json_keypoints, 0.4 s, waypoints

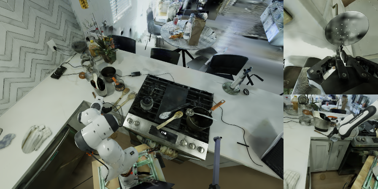R 605 118 16, 59 9 -80, -25 96 -7, 9. Camera -124 -105 1097, 54 -18 -82, -31 -95 0
{"arm": {"points": [535.0, 106.7, 112.5, 609.2, 103.8, 17.1, 601.7, 132.1, 15.0]}}

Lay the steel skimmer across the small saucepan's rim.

{"arm": {"points": [502.7, 108.5, 150.0, 576.9, 113.4, 55.3, 571.5, 132.6, 54.2]}}
